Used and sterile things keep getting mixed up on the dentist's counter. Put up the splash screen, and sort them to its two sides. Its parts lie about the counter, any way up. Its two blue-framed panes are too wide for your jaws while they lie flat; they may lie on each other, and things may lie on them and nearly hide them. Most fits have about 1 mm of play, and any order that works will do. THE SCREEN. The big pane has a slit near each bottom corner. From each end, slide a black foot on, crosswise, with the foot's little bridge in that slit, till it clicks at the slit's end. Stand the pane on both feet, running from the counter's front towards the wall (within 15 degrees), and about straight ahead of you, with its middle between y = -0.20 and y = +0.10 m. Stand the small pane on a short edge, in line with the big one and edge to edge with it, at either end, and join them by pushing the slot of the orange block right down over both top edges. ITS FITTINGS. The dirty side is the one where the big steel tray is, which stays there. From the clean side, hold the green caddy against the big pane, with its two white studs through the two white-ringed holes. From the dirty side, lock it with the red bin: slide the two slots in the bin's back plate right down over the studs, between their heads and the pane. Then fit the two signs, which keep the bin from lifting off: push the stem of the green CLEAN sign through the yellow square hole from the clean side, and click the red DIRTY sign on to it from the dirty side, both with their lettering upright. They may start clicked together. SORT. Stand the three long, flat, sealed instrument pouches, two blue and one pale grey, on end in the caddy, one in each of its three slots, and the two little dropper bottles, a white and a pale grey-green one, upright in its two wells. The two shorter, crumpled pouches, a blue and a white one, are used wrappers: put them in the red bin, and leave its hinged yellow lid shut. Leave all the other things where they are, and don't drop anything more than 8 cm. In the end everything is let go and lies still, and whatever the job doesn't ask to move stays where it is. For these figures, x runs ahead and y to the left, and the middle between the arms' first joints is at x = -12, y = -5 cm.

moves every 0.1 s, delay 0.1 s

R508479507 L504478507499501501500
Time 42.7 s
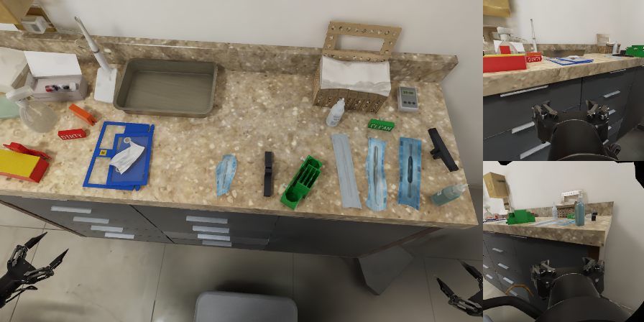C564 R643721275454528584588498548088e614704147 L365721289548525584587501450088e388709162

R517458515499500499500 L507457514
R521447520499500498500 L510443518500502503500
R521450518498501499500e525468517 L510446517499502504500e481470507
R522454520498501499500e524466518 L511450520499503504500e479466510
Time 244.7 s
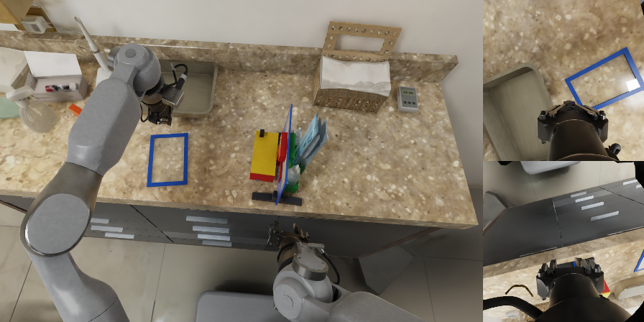C564 R529700299507579561402494519046e590591211 L443697374502599516460516410000e419628277

R495503508503498497500e491498513
R494503510504498497500
R493503510504498497500 Le510490498
R494502508503498497500 Le511488498
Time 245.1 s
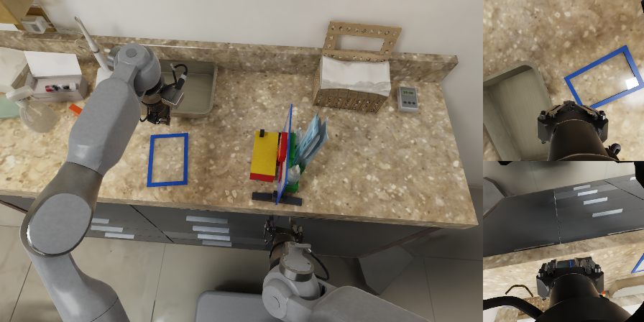C564 R527702303509575566401498515046e584590216 L442697374502599516460516410000e420627276

R495501507503498497500 L497498500
R495501507503498498500e496501512
R496502507502498498500e499503514
R496503506502499498500
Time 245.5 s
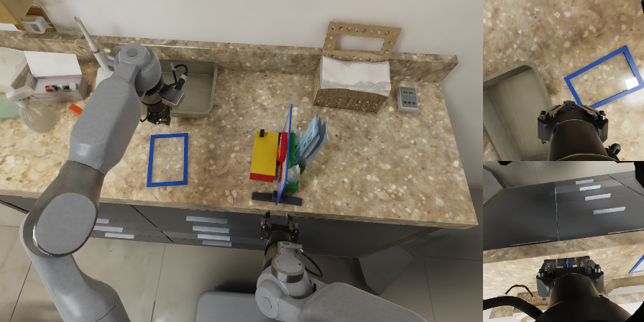C564 R525702306510572569401501513046e581589219 L442697374501599516460515410000e422625276

R496500505 Le511490498
R497500502 Le511491499
Re504503505 L496500500
Re504503505
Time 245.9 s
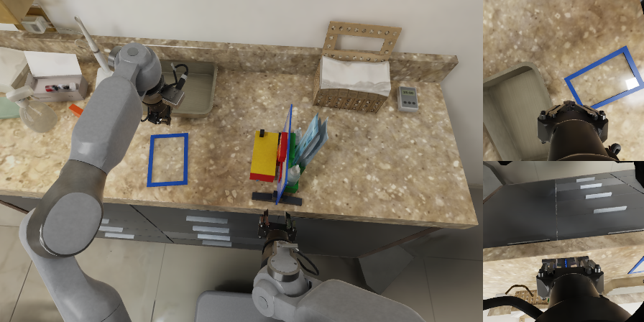C564 R524703308510571570401503512046e579589222 L442697374501599516460516410000e424622275

hold
hold
hold
hold
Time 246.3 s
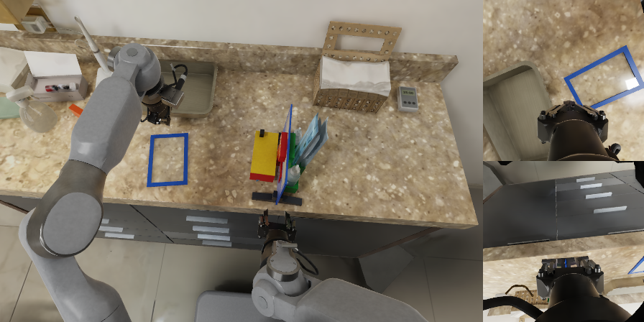C564 R524703308510571570401503512046e580590223 L442697373502599516460515410000e424622275

hold
hold
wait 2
L500504500
L500508500
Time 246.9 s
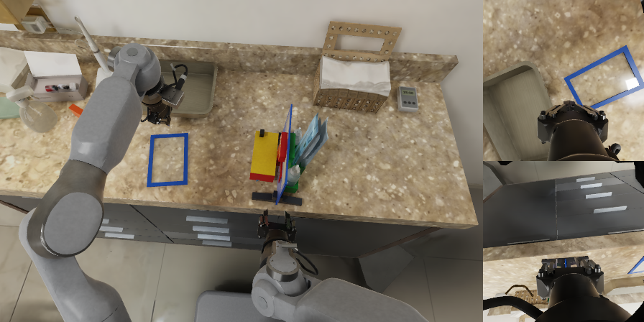C564 R524703308510570570401503512046e580590224 L442697374502599516460516410000e424622275

L499510500
L498507500
L498507499e506497500
L498508499e507496500
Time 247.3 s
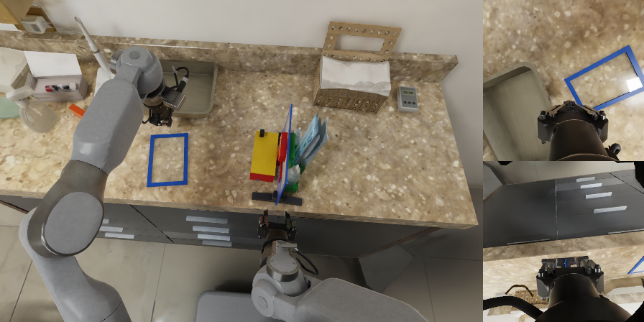C564 R524703308510570570401503512046e580590224 L443700374502599517460516410000e424622275

L497508499
L498507500
L499505500
L499503499
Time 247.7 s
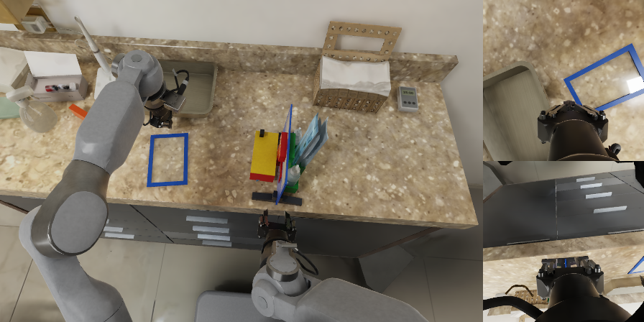C564 R524703308510570570401503512046e580590224 L442702374502599517460516410000e426621275

L499502499
L498502500
L498502500
L498501500
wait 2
L499502500
L500503500
L500503500
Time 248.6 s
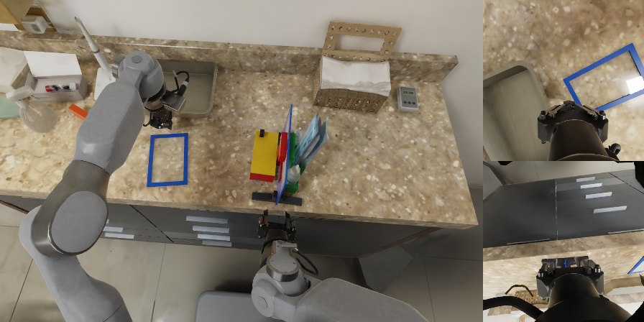C564 R524703308510570570401503512046e580590224 L442703374502599516460516410000e425622275

L500504500
L500504500
L500504499e507496500
L500503499e508495499
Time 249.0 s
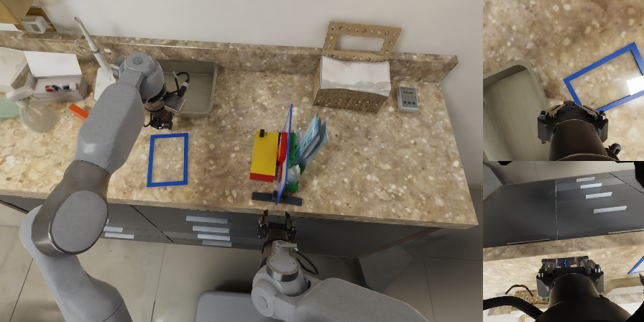C564 R524703308510570570401503512046e580590224 L442704374502599516460516410000e425622276

L499501500
L501502500
L500500500
hold
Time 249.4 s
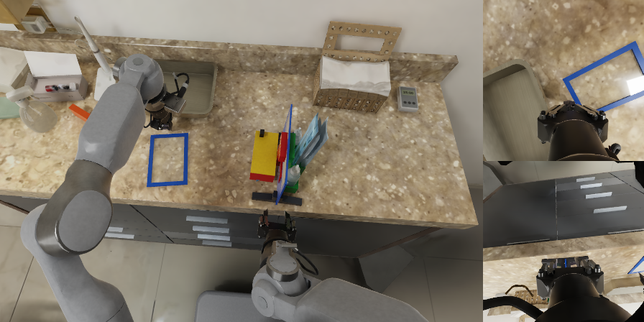C564 R524703308510570570401503512046e580590224 L442705374502599516460516410000e427620275

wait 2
R501505509 L502500495
R502509519501499500500 L503500490
R504508518 L503500486
R503505513e506508516 L503500485
R502502513e509509516 L502500485
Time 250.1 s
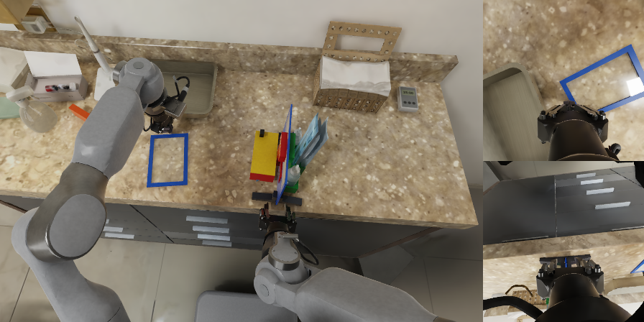C564 R525705314510570571401503511046e579591228 L442705370502599517460516410000e425618273

R501501515 L502500485500501500500
R502497520 L502500485
R502497522 L502500484499502500500
R503497522e505508513 L502500485e500489489
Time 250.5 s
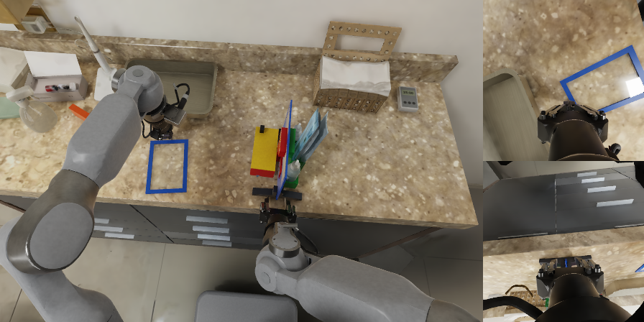C564 R525706319509571570401503511046e582594233 L443705365502599517459516410000e423615268

R503497522e507509515 L502500485e500489489
R502498522 L502500485
R502498523 L503500485500501500500
R503497523 L502500485
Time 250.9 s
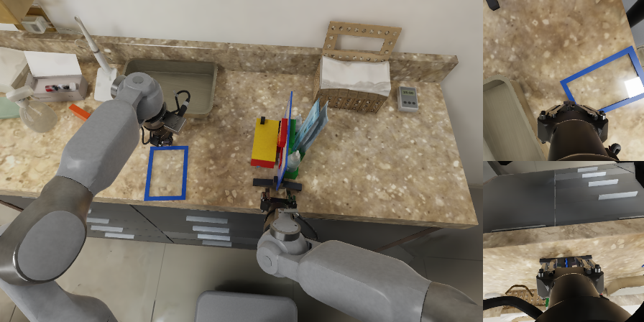C564 R526706326509571570401503511046e583596238 L444705360502599516458516410000e422611264

R504497523 L501500485500501500500
R504497523e504509513 L501500485
R504498524e505510514 L502500485500502501500
R503498523 L502500485
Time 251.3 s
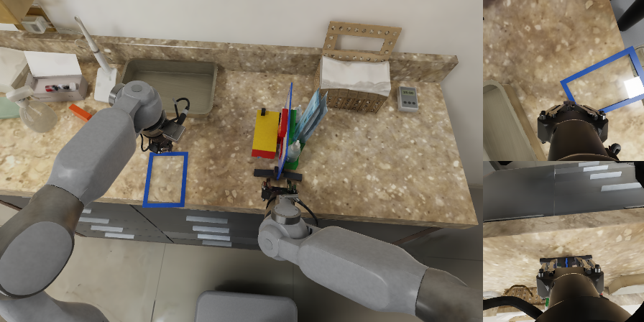C564 R527706334510570570401503510046e584599241 L444705354502599517457516411000e419609260

R503497523 L502500485
R504497524 L501500485
R504497524 L502500485499501500500
R504497523e503509512 L502500485
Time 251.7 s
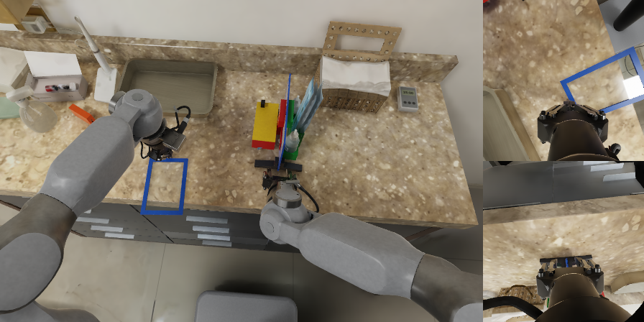C564 R528706341509571570401502510046e584601245 L445705349502599517456516412000e418606256

R504498523e504510513 L501500485
R503498521 L501500490
R503497520 L500500496
R503496511 L500494503
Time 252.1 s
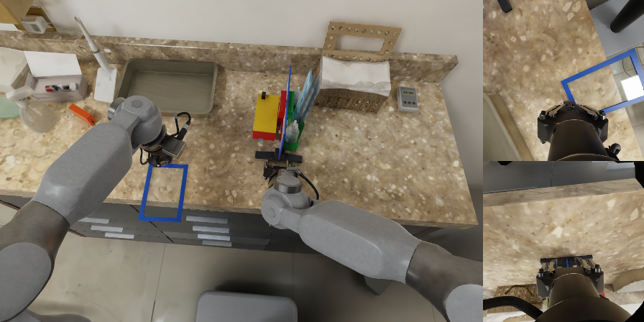C564 R529706348509571570401503511046e585604249 L445705345502599516456515412000e416605254

R502497504 L500488507
R500500500 L500500500
R500500500 L500500500
L499499498
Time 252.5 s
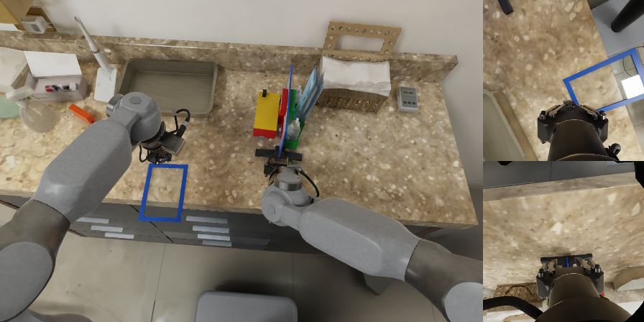C564 R529705350509570571401502511046e585604249 L445703346502599516456516412000e417605254

L500496502
L501498501
L501498501
L501498501
L501498500
hold
R498496490499500501500 L497485505500500501500
R497491480 L493472510500500502500
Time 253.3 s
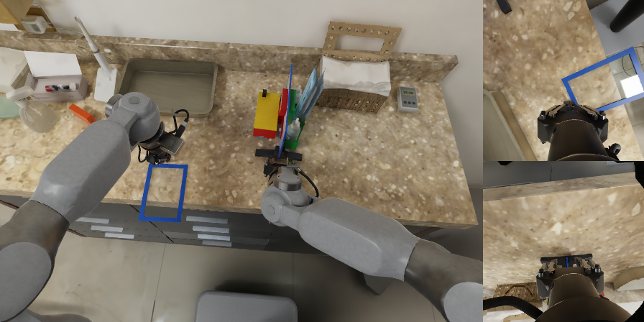C564 R529705349510570571401502511046e585604249 L444703345502599515455514412000e417605254

R495490477500499501500 L493468514502500502500
R490492473499498505500 L485473514503500504514
R485492469498497510500 L477476514503500506506
R483490469499497511500 L474477514502500506500
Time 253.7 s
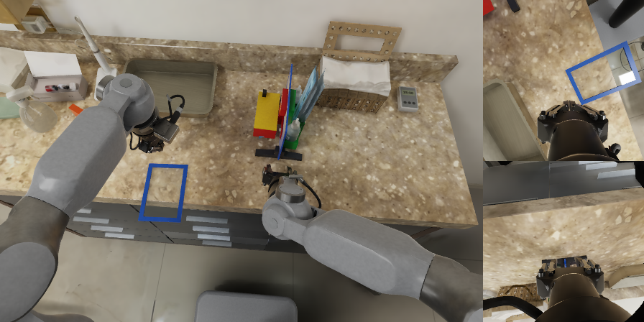C564 R526701340505571570401497510046e589602243 L439692350497599517454514412005e419604254

R482491468498496511500 L472481515502500507500
R480492468498496512500e529511487 L469486516503500508500
R481492470498497512500e528513489 L470491514503500507506
R480495471498496512500 L468494515503500507512
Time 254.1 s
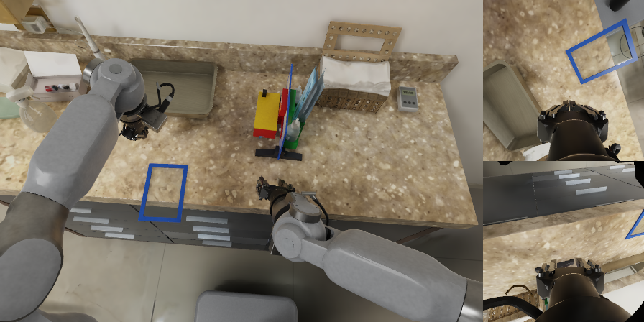C564 R518697328490572569402481506046e600605237 L428684356487597521452512413003e421603255

R481495474498496512500 L467497516503500508511e509500506
R482496475498496512500 L467499515502500508507e510500507
R481497478498496512494 L466500515502500509511
R481498478497497513494 L464501516503500509510
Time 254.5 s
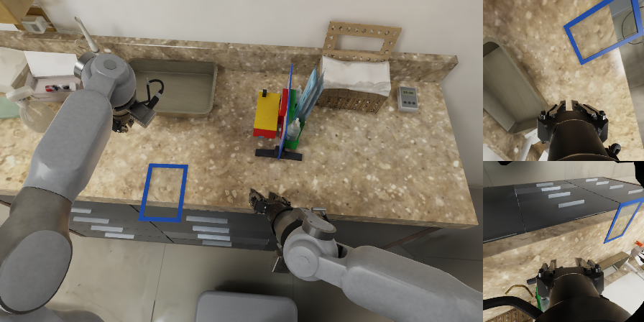C564 R511695320476571566406466502046e608609233 L417683361479595524450511414014e423604256

R482499480497497512500 L467502515502500508507
R482499481498496512500 L467502515502500508510
R482500482498497513500 L466503516503500508509
R483501483497497512500 L467504515503500508506
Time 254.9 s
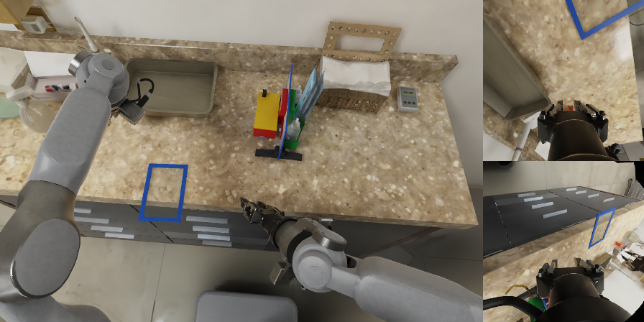C564 R502693311458566562415447499041e615616232 L402683369466590529448508415028e424606260

R482501483497497512495 L467507514502500508507
R482500485496497512495 L466510515502500508506
R483502485496497511500 L468511514502500508500
R484501488496497512500 L469514513502500508500e491514510
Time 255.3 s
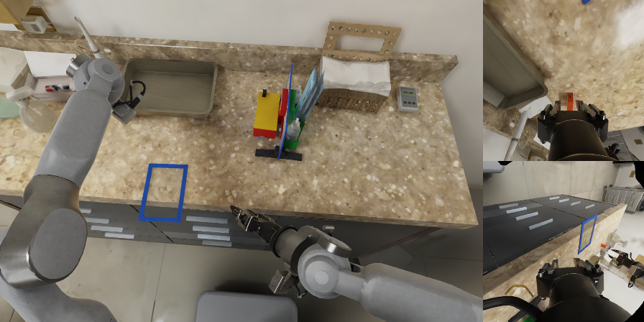C564 R494692306445560558425433498037e620622233 L390685375457584533447506415037e424609264

R484502488496497512500 L469516513502500507500e489515510
R484502489495498512500 L472520513502501506500
R481502488494497514495 L483512508501500504500
R478502488493497516495 L494505501
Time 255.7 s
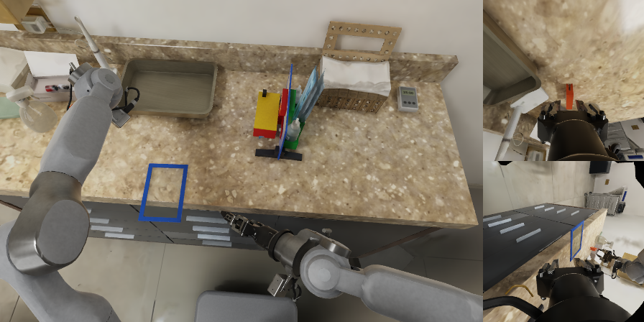C564 R488692302434553553437423499036e622627235 L379690381449578536446504416037e422614267

R477505490492497517494
R477506491493497517500e502527521
R477510495495496518500e499530526
R477512499496496518500
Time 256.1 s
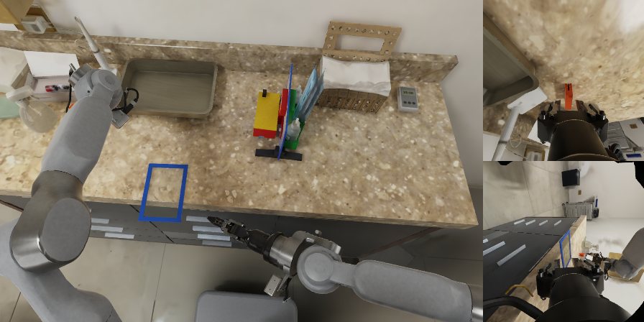C564 R478693298420540545457410504030e623636242 L378691381448578536446503416037e422615268

R479521504498497516500
R482521506500498514500
R487520506499498510500
R490515506500499507500
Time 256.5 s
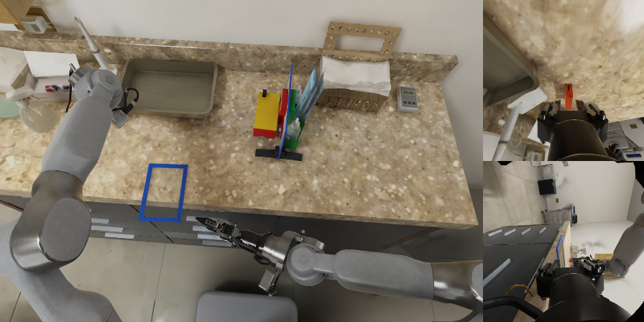C564 R468698299411519541481402503029e620648254 L378691381448578536446503416037e422615268

R491513507501499506500
R493512505501499505500
R495509505501500505500
R495507503501500504500
